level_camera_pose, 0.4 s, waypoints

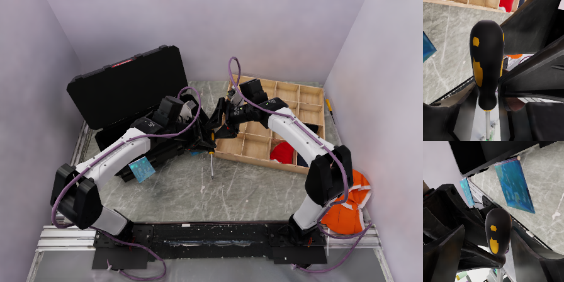R 8 730 482, -82 56 13, 57 82 -1, 55. L 5 745 433, 77 59 22, 60 -80 4, 25. Camera 956, 1 86 52, 100 -1 0
R502683371418556513557582499055 L501686358577559522560420504025

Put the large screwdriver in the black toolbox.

R507681370420558514559581501056 L502685358579558521559419504000
